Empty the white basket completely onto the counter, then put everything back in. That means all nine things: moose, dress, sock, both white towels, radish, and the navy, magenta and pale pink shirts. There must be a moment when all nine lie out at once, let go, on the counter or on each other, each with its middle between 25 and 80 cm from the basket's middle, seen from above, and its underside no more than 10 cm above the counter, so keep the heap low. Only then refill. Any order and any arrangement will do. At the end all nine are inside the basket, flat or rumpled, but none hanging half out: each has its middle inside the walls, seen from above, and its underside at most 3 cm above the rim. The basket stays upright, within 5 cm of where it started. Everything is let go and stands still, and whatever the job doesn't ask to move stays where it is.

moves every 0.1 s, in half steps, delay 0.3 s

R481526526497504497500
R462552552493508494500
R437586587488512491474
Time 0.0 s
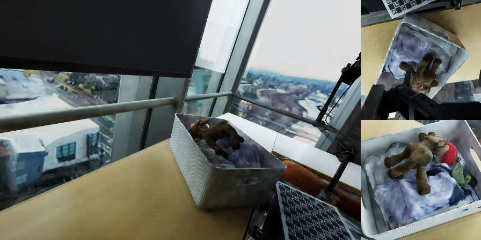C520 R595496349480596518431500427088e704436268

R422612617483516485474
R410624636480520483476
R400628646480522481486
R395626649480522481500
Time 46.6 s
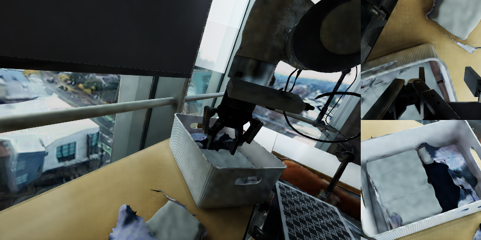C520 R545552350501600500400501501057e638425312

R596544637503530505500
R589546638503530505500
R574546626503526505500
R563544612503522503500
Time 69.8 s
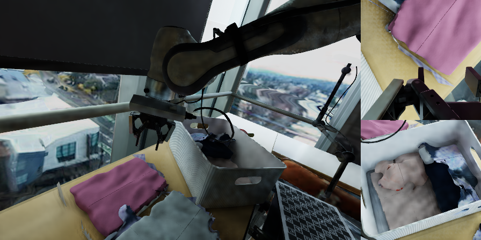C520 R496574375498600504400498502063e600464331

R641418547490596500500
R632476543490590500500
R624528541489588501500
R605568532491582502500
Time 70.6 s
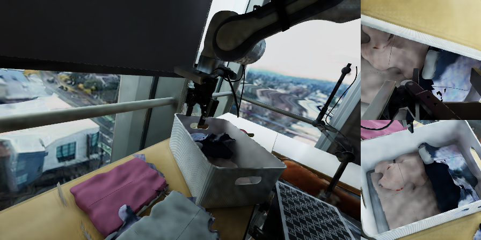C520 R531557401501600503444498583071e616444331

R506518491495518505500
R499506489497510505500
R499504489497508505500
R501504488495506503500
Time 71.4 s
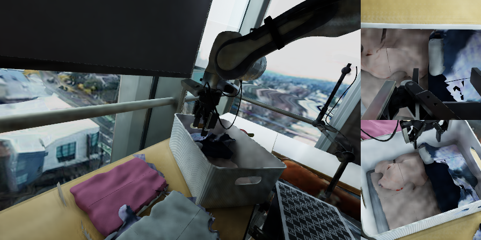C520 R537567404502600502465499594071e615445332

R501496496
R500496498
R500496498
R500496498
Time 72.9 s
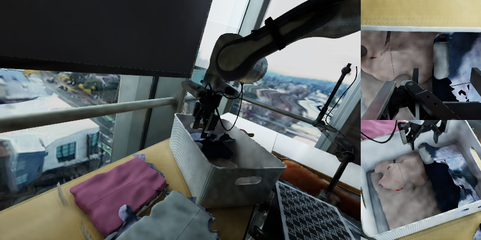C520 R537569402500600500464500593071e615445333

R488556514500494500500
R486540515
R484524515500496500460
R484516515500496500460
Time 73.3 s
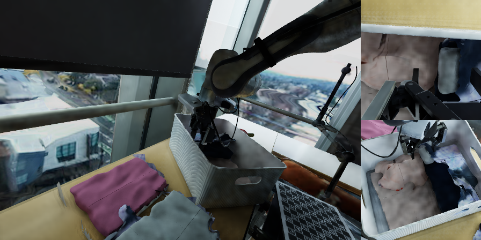C520 R538580401501600500460500592071e612450335

R484512515500496500460
R484512515500496500460
R484512513500496500460
R486514513500496500462
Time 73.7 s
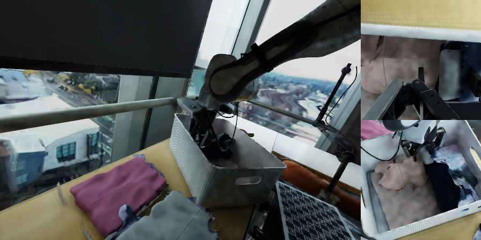C520 R538583402501600500460500592053e611451336

R489514512500496500463
R494512509500498500463
R499510506500500500463
R502508500
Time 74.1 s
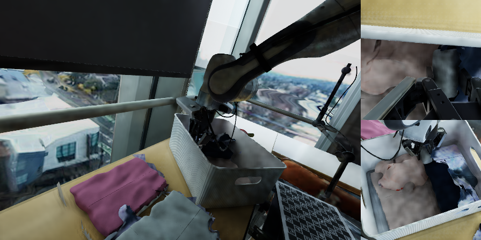C520 R536583402500600501459499591037e611452336

R504508499
R504508499
R504508499
R508482500
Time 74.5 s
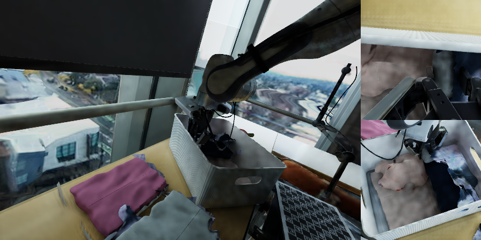C520 R535583403499600501458499591037e610453336

R512456503
R525410508
R540368514
R578354534499480498490
R614358549499460498490
R649386564499444496490
R672414570501436496490
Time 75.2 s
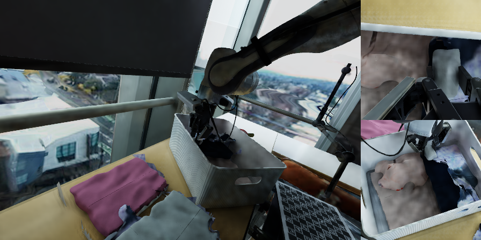C520 R536576406499600501458499591037e613450336

R679434567501432496490
R678442563501428496490
R673446559499426496490
R666448560499426496490
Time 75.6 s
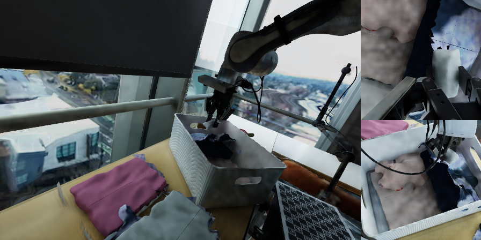C520 R554560420498600501435498576037e624442338

R664460561501426496490
R664474563501426496490
R658506560501426496490
R654534559499428496490
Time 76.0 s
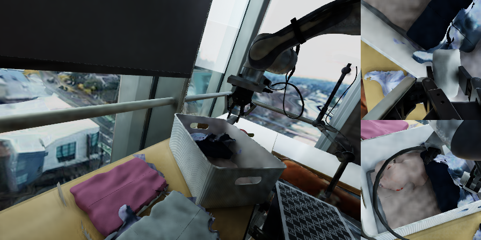C520 R578554435498600500412498548037e634438341

R644562560501428496490
R632584566501426496490
R620600571502426499490
R615606576502426499490
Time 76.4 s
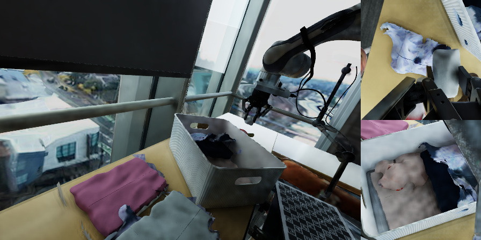C520 R603555447499600500401499512037e641438347

R610604581502428499490
R607602584504428499490
R592598578504436499490
R579596571504440499490
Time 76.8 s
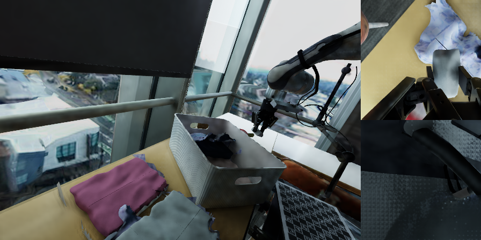C520 R624571456499600498403499475037e646446357

R552592554505460497490
R531588541505476497490
R510572527505488497490
R499558520505492497490
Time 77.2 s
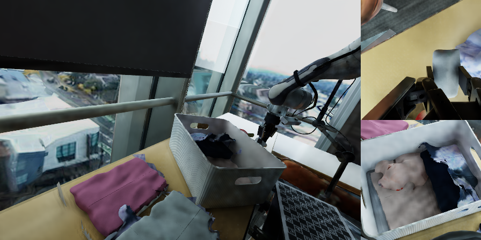C520 R640587465498600498416497447037e652457368

R494530517505494495533
R496508516505496495533
R500502510503496495533
R500500508503496495525
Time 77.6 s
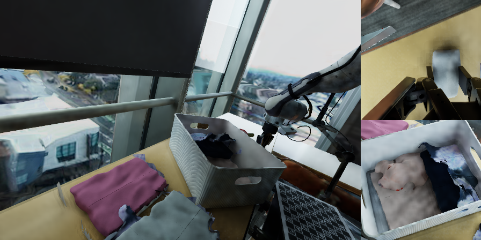C520 R642600468498600498419497441037e653466373

R500494506503498495516
R500490506503498497507
R501490504
R500492502
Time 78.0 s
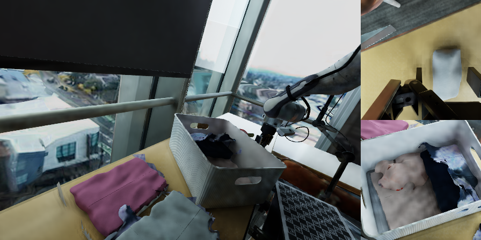C520 R642602469498600498420497441067e653468374

R500494498
R501494496
R499494496
R499494496
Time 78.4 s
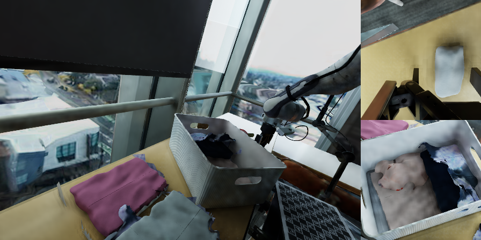C520 R642601470499600500421499439070e653468374

R499496496
R501496496
R501496494
R501498494
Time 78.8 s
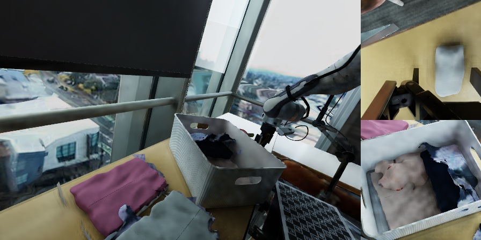C520 R642601470499600500420499440070e653468374

R501500494
R502500492
R501500494
R501500496
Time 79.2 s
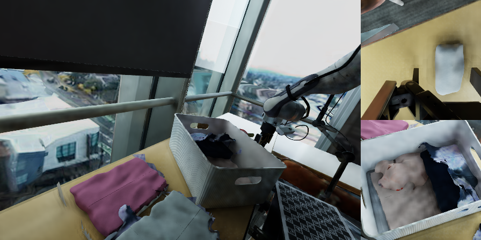C520 R642600470499600500420499440070e653468374

hold
hold
hold
R497458497
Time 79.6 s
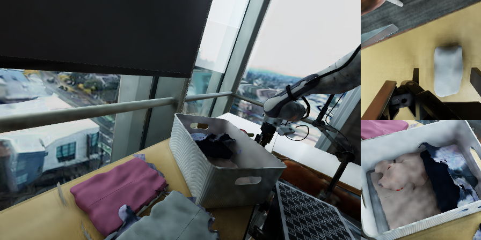C520 R642601470499600500420499440070e653468374

R493416494
R476366482500490500500
R461330468498482500500
R439318448498476500500
R424320434498472500500
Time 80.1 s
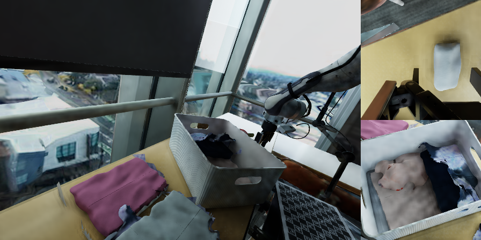C520 R642595470499600500420500440070e653464372

R406342415498468500486
R392366405498466500486
R376402393496466499488
R365432388496466499500
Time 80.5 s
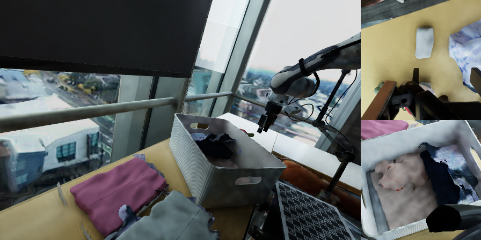C520 R632569466500600501426500433069e652449362

R357464386498468500500
R355484388498470500500
R354500390498472500500
R353508395500472500500
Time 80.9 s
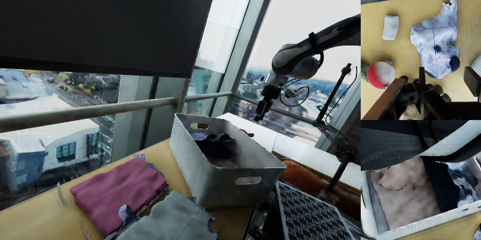C520 R612553451500600500438500422056e649438349

R359532405502474500500
R363554414504474501500
R396582439503478503500
R422604464501480502500
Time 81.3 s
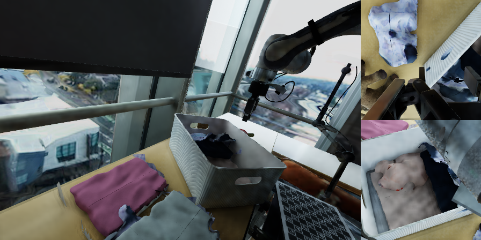C520 R589552433500600498451499413056e644435343

R456600493501486502500
R478588513501490502500
R486558521501494502500
R488530524
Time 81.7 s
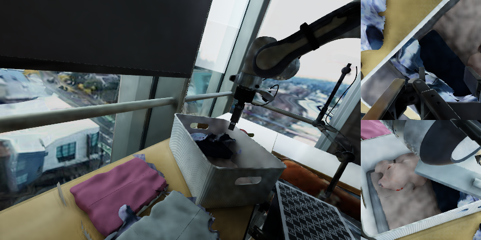C520 R573562420501600499462499407056e638436342

R488512524
R487504526
R487504526
R488504524
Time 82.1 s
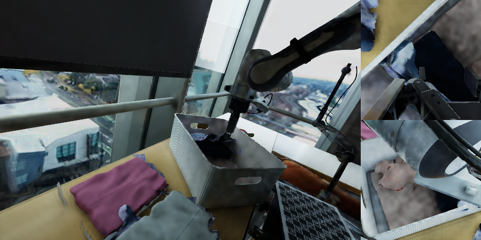C520 R572570419501600499464499407056e636440345

R490504522
R491508518
R495508511
R497506505
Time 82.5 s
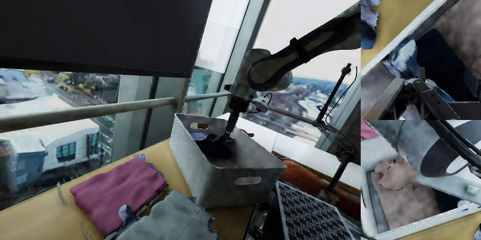C520 R572570420500600500465500406056e635440345

R498504500
hold
R499496498
R499496496
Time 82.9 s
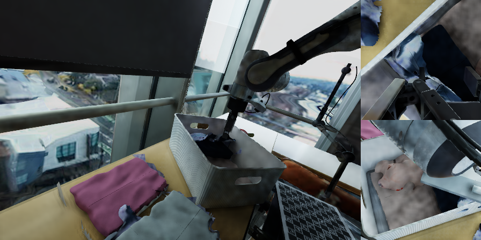C520 R571571422500600500466500406056e635441347

R499496496
R501496496
R501496496
R501496496
R501496496
R501496496
R501496496
R501496496
R501498496
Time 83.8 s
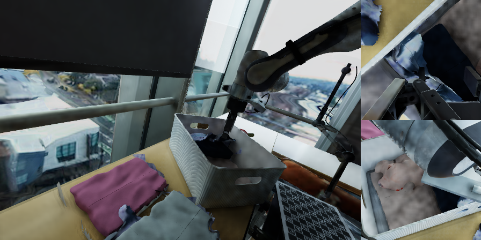C520 R571571422500600500466500406056e635441347

R501498496
R503500497
R503500495
R503500495
R500530498
R500558502
R497578505
R495592511
R495582513
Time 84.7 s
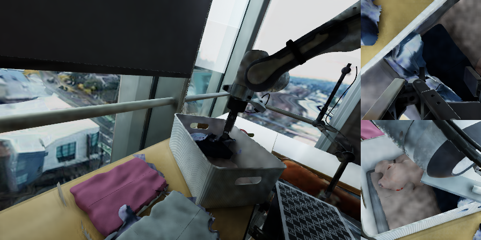C520 R571572422500600500466500406056e634442347

R494566515
R493550519
R493540521
R493530521504500499460
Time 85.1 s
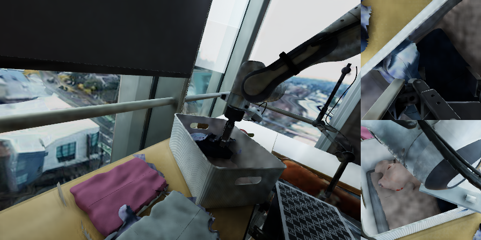C520 R571582420500600498465498406056e633445350

R493526521504500499460
R491524520504500499460
R492526517502500499460
R493528513502500499466
